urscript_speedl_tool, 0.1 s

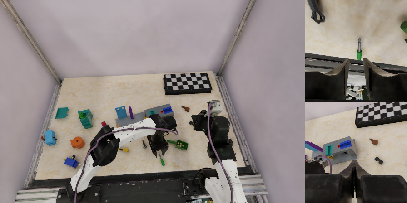R 200 754 427, -25 29 92, 94 31 16, 0. L 33 932 304, 1 99 -10, 95 2 32, 34. Camera 983, 0 83 56, 100 0 0

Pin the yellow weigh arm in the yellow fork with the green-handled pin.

speedl(in_tool([0.000, 0.000, 0.000, 0.00, 0.00, 0.00]), a=5) # right
rq_move(255) # right
speedl(in_tool([0.003, 0.003, 0.046, 0.00, 0.00, 0.00]), a=5) # left
rq_move(157) # left
